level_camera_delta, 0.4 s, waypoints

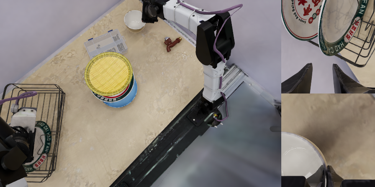R 20 678 562, -21 77 60, 97 21 6, 5. L -401 519 -71, -59 80 9, 80 59 4, 29. Camera 767, -1 97 24, 100 1 0

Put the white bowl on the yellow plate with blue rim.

R499499501501500501495 L500500500500500500501
